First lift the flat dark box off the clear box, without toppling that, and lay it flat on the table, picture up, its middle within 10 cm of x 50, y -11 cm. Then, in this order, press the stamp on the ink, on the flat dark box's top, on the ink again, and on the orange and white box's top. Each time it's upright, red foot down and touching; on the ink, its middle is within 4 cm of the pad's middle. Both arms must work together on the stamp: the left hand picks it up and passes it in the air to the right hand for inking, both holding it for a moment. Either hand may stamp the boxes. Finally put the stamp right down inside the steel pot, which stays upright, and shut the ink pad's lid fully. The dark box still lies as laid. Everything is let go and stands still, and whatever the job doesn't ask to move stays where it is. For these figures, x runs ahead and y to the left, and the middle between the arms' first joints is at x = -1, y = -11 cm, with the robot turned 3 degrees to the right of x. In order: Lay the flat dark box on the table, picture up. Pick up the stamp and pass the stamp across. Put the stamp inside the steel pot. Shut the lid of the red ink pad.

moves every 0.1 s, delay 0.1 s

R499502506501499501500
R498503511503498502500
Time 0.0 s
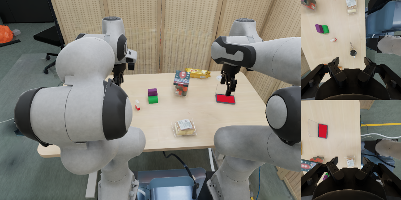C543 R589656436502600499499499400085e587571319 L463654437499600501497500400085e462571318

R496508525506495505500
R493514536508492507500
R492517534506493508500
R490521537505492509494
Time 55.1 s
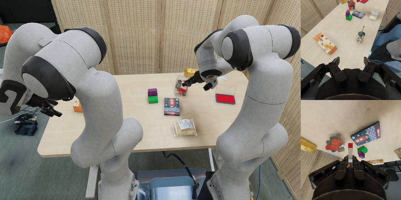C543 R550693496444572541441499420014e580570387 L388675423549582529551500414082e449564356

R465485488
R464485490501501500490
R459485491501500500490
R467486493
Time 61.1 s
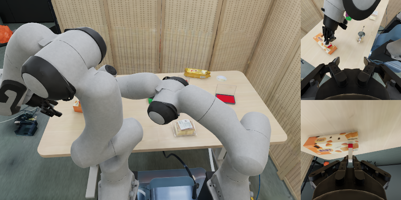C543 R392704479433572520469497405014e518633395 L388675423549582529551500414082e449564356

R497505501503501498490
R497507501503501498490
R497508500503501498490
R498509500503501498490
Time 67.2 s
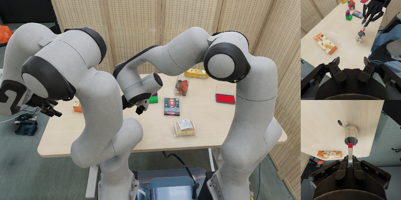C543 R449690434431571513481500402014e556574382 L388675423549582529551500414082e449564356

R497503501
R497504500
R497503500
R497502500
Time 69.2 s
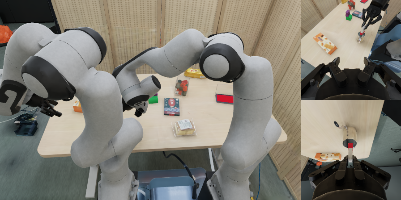C543 R448695433432572511482498402014e553577384 L388675423549582529551500414082e449564356

R497524503
R496523503
R496515503
R495512503
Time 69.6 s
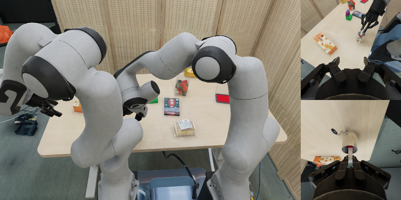C543 R448703433433573512481499402014e549580386 L388675423549582529551500414082e449564356

R495509503
R496505503502500503490
R496505502502500502490
R497505502
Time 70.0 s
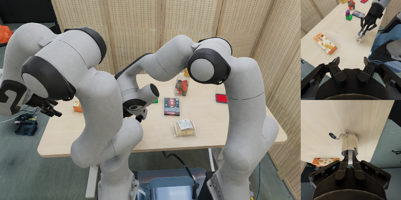C543 R448707433433574512482499402014e547582388 L388675423549582529551500414082e449564356

R497505502
R497506502501500503490
R497506502501500503490
R497504503501501503490
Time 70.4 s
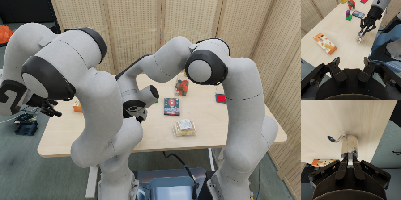C543 R448710433434574512482499402014e545583388 L388675423549582529551500414082e449564356

R497502503501501503490
R496500503502501503490
R496498502502500503490
R496496502502500503490
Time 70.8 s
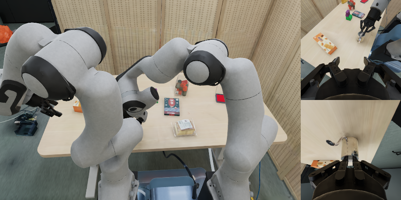C543 R448712433433574512481499402014e545584389 L388675423549582529551500414082e449564356

R496496502
R497496502
R497496502
R498497502
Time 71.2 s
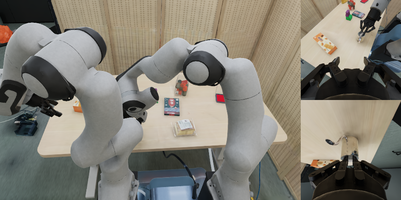C543 R447711433433573512482499402014e544584388 L388675423549582529551500414082e449564356

R499497502
R499498501
hold
hold
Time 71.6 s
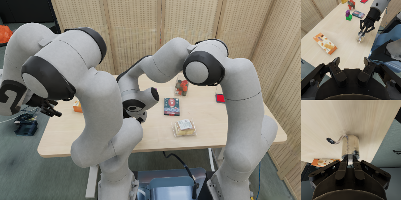C543 R447711434432572513481500402014e544584389 L388675423549582529551500414082e449564356

hold
hold
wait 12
R501499499500500500514
hold
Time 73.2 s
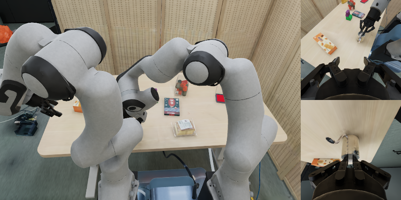C543 R447711434432572513481500402014e544584389 L388675423549582529551500414082e449564356

hold
R501499499500500500496
R502502499499500499490
R502502499499500499491
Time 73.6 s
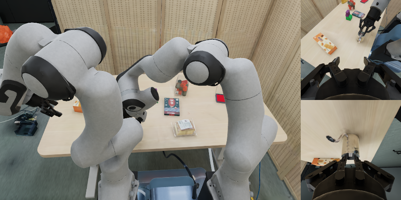C543 R446710434431571513481500402022e545584388 L388675423549582529551500414082e449564356

R502502499
R502502499
R502502499
hold
hold
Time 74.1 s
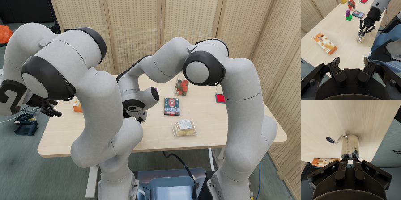C543 R447711434432572513481500402017e545584388 L388675423549582529551500414082e449564356

hold
hold
hold
hold
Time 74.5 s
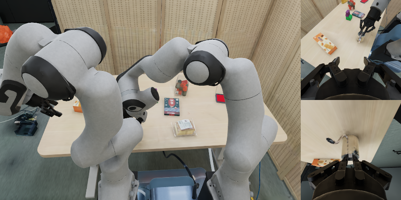C543 R447711434432572513481500402017e545584388 L388675423549582529551500414082e449564356

hold
hold
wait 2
R500498500
R500496500
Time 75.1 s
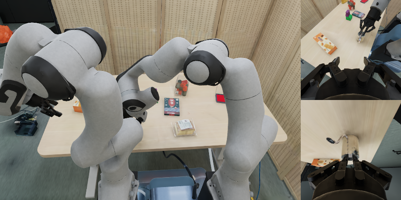C543 R447711434432572513481500402017e545584389 L388675423549582529551500414082e449564356

R500490500
R500484500
R500476500
R500470501
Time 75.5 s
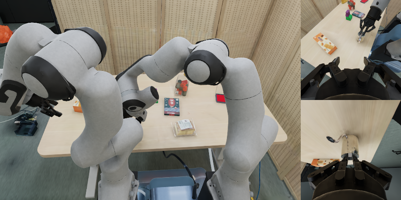C543 R447710433432573512482499402017e546584389 L388675423549582529551500414082e449564356

R505466502
R511465503501500500500
R526470508500500498500
R537476513500500497500
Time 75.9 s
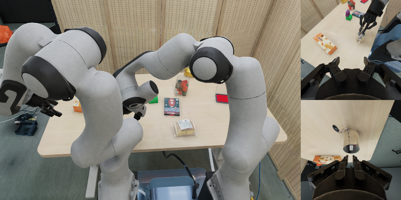C543 R447702435433573512482499402017e549581387 L388675423549582529551500414082e449564356

R536483511500501497500
R540490511500501497500
R541494511499500496500
R544496512498499496500
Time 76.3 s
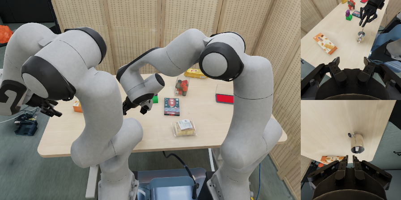C543 R457698441436576514480501402017e555576386 L388675423549582529551500414082e449564356

R535496508498499498500
R537496510498499498500
R539495512498499497500
R543495515498499497500
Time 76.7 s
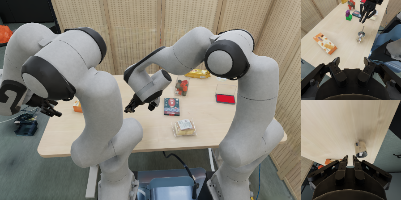C543 R467698446440579513481501402017e560574385 L388675423549582529551500414082e449564356

R536495510
R538494511498500498500
R539495512498499497500
R543495514498499496500
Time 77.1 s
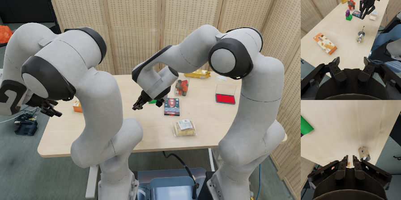C543 R478699451443581512481501402017e564572383 L388675423549582529551500414082e449564356

R535494510
R537494511498500498495
R538494512498500497495
R543495514498500497500
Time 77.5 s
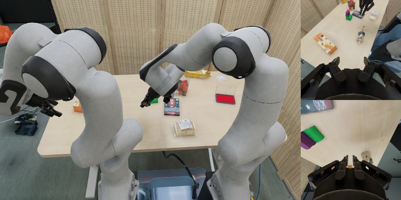C543 R489699457447584511481501402015e567571383 L388675423549582529551500414082e449564356

R535494510
R536494511498500498500
R538495512498499497500
R542495514498499496500
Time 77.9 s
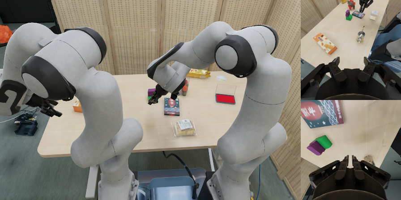C543 R500700462450586510481501402013e570570383 L388675423549582529551500414082e449564356

R534494510
R535494511498500498500
R537494512498500497500
R541494514498500497500
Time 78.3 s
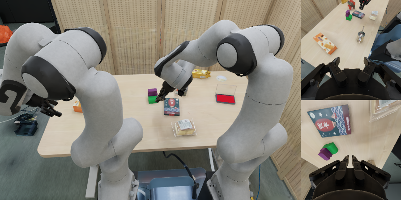C543 R510700468454588509481501402013e572570383 L388675423549582529551500414082e449564356

R533494510
R534494512498500498500
R536494514498500497500
R539494517498500497500
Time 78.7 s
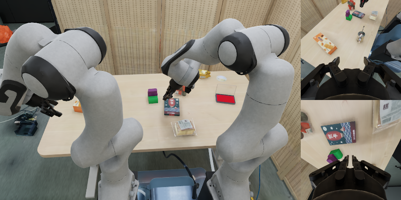C543 R522701472458590509481501402013e575570384 L388675423549582529551500414082e449564356

R531493514
R532493516498500498500
R533494518498499498500
R537495521498499497500
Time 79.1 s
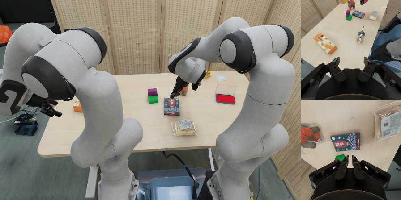C543 R533701477462592508481501402013e577570385 L388675423549582529551500414082e449564356

R530495517
R531497519498500498495
R533500520498500497495
R537501524498500496495
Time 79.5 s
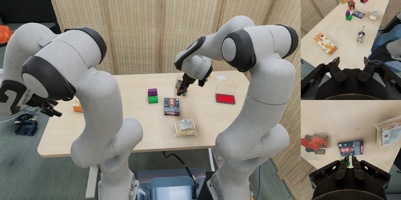C543 R543699482466594508481501402010e580570386 L388675423549582529551500414082e449564356

R530502521498500498500
R531503522497500498500
R534504523497500497500
R538504526497499496500
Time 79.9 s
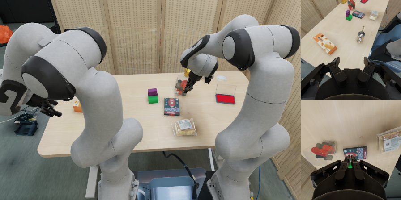C543 R554699487470595507481501402007e581571388 L388675423549582529551500414082e449564356

R531503522498500497500
R532503523498500498500
R534503523498500497500
R538503525497499496500
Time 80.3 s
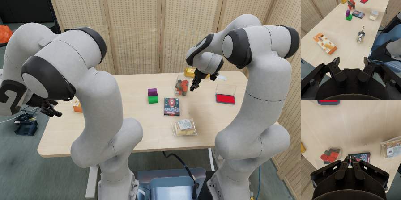C543 R565700492474596507481501402007e583572392 L388675423549582529551500414082e449564356

R531503521498499497500
R532503523498499497500
R535503524498499497500
R540503526497499497500
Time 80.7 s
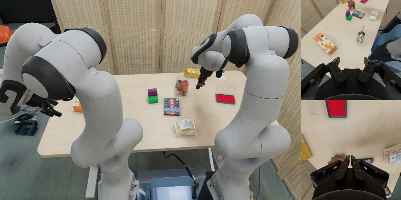C543 R575700497478597506480502402007e585574395 L388675423549582529551500414082e449564356

R533502522498499498500
R534502523498499497500
R536503524498498496500
R539502526498497496500
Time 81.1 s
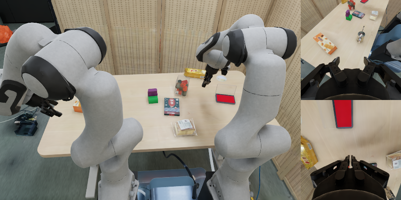C543 R586701503482598505479501402007e586577400 L388675423549582529551500414082e449564356

R532502522498497497500
R534502523498497497495
R537503524498497497495
R541502526498497496500
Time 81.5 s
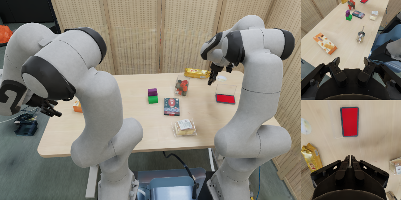C543 R596701508487599504479501402004e588580404 L388675423549582529551500414082e449564356

R534502523498497497500
R535502524498497497500
R536502525498496497500
R541501527498496496498
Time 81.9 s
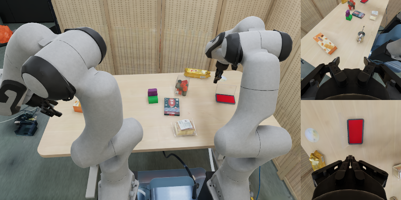C543 R607702513491600503478501402002e590584409 L388675423549582529551500414082e449564356

R533501523498496497498
R535502523498497497490
R537503524498497496498
R539502525498496496498
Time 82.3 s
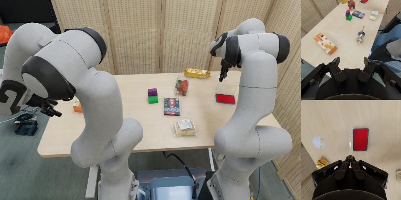C543 R617702519495600502478500402002e593589413 L388675423549582529551500414082e449564356

R538506524498496496499
R533509522499496497499
R524509518499496498499
R514512512499496498499
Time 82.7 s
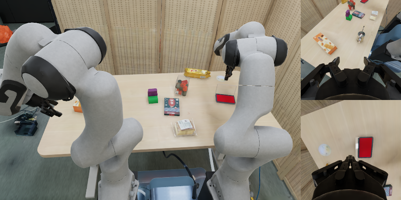C543 R628704524499600501478501402001e595594418 L388675423549582529551500414082e449564356

R507513507499496499499
R504512504499496499499
R503508505499496500499
R503506506500496500499
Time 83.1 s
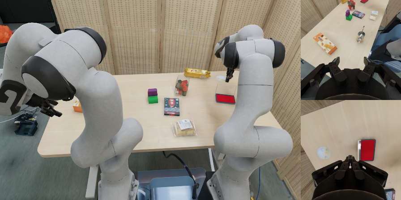C543 R630709524499600499478499402001e596598420 L388675423549582529551500414082e449564356

R503505506501496500499
R503506506501496500499
R502507505501496500499
R502507505501497500499
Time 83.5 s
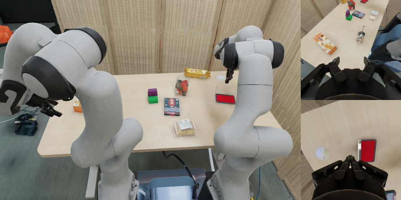C543 R630711524500600499478499402001e597599421 L388675423549582529551500414082e449564356

R502507505501497500499
R502504505501497500499
R501502505501497500499
R501499505501497500499
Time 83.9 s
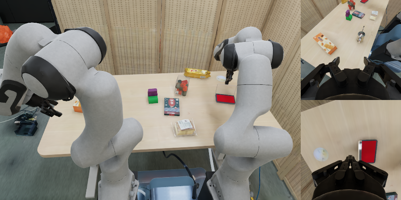C543 R631713524500600499479499402001e597600422 L388675423549582529551500414082e449564356

R501498505501497500499
R501498505501497500499
R501498505501497500499
R501498505501497500499
R501499504
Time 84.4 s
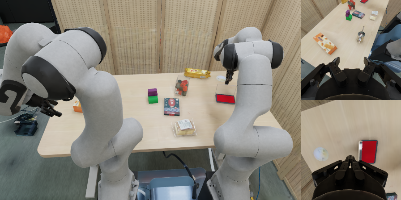C543 R631713524500600499480499402001e597600422 L388675423549582529551500414082e449564356

R500500503
R499501502
R498501502
R498501501
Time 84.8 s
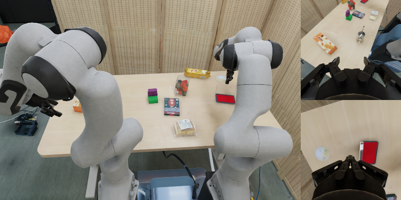C543 R631713525501600499482500402001e596600422 L388675423549582529551500414082e449564356

R498501501
hold
hold
hold
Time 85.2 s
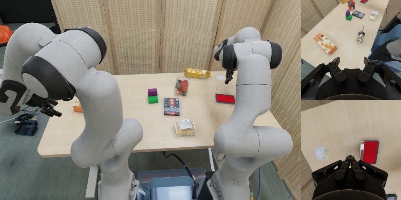C543 R631713525500600500482500402001e596601422 L388675423549582529551500414082e449564356

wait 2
R499499498
R499499496
R498499491
R497499486
R496499480
R495498474
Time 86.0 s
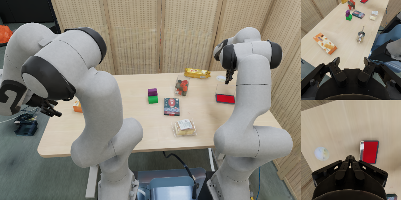C543 R631714525500600499481499402001e596600422 L388675423549582529551500414082e449564356

R493496470
R492493467
R491492466
R491492465
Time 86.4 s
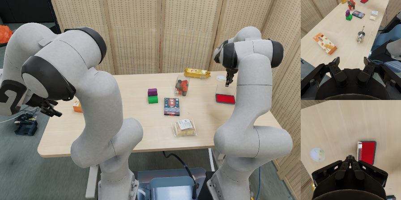C543 R631715520500600499481499402001e595598420 L388675423549582529551500414082e449564356

R491494464
R490496464
R490498465
R490499466
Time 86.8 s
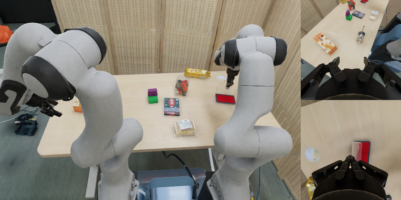C543 R630715513500600499481499402001e595593417 L388675423549582529551500414082e449564356

R491500467
R491501467
R491503469
R491505470
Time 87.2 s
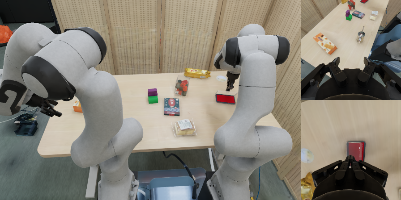C543 R629717507500600499481499402001e594590415 L388675423549582529551500414082e449564356

R491502476
R491502479
R491501481
R491501482
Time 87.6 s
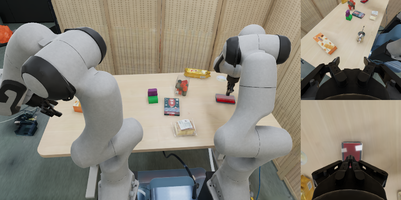C543 R628720502501600499481499402001e594589414 L388675423549582529551500414082e449564356

R491500484
R491500485
R490500486
R490500486
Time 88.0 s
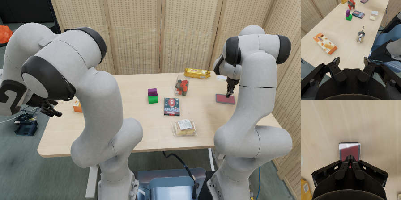C543 R628722500501600499481499402001e594589413 L388675423549582529551500414082e449564356

R490500487
R490500488
R490498489
R490497491
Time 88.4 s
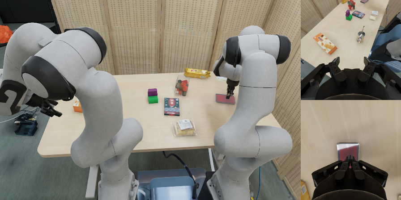C543 R628724499501600499481499402001e594589413 L388675423549582529551500414082e449564356

R490496492
R490496492
R491496492
R491496492
R491495492
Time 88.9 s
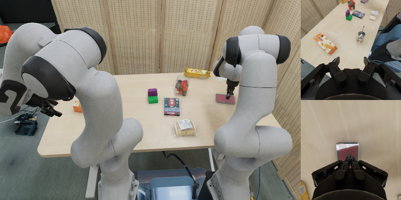C543 R628724498501600499481499402001e594589413 L388675423549582529551500414082e449564356

R493495494
R496496496
R499498499
R501500500
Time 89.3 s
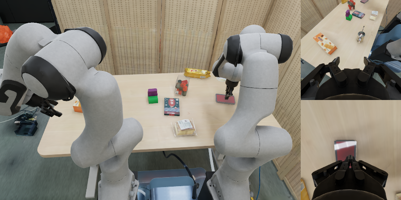C543 R625723497500600500481500402001e593587411 L388675423549582529551500414082e449564356

R502502501
R502502502
R502502502
R502502502
R502502502
R502502502
R502502502
R502502502
R501502502
R501502502
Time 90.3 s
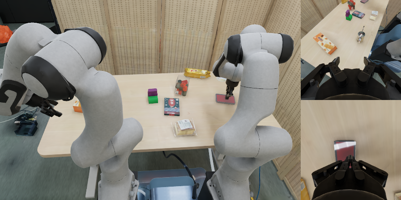C543 R625722496500600500481500402001e594586411 L388675423549582529551500414082e449564356

R500502502
R501502502
R501502502
R501501502
hold
R500502501
R500504500
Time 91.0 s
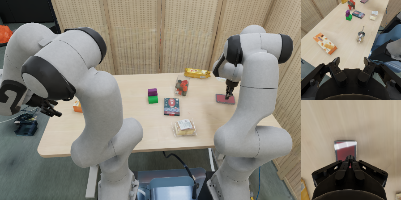C543 R626723497500600500481500402001e594587412 L388675423549582529551500414082e449564356

R500506499
R500508499
R500508500
R500508500
